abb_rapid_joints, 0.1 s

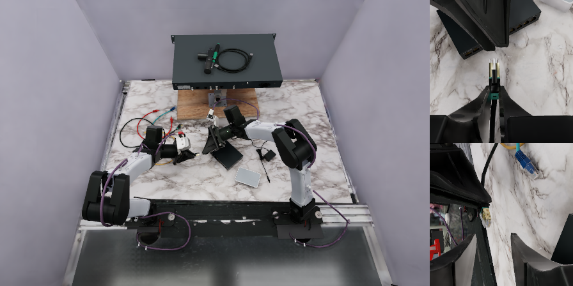R joints 35 119 73 0 -60 24, 271 71 86, -22 91 -35, 45 -23 -86, 39. L joints -10 74 30 -3 59 46, 247 136 87, 20 -90 -40, -98 -20 -3, 10. Camera -171 38 933, 49 -1 -87, -1 -100 0
T_ROB_R: MoveAbsJ [34.8,118.6,72.6,-0.5,-60.4,24.0], vmax, fine, tool0;
T_ROB_R: g_MoveTo 39.1;
T_ROB_L: MoveAbsJ [-9.5,74.4,30.1,-3.4,59.1,45.7], vmax, fine, tool0;
T_ROB_L: g_MoveTo 9.5;

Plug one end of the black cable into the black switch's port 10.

T_ROB_R: MoveAbsJ [33.8,120.1,72.7,-1.1,-63.9,50.7], vmax, fine, tool0;
T_ROB_R: g_MoveTo 40.3;
T_ROB_L: MoveAbsJ [-21.3,63.5,22.4,7.0,43.8,19.2], vmax, fine, tool0;
T_ROB_L: g_MoveTo 0.0;
